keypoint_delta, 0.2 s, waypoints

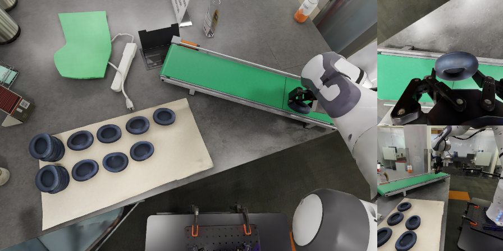R 499 659 322, 0 100 5, -99 -1 16, 77. Camera 818, 9 94 32, 100 -9 0

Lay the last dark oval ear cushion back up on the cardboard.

R463487507459500484537502466
